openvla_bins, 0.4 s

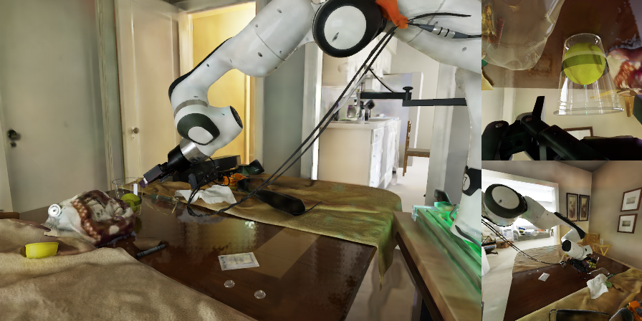R -274 66 934, -77 53 36, -33 15 -93, 89. Camera 321, -1 -99 -16

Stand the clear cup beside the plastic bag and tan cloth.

129 127 127 128 128 128 255
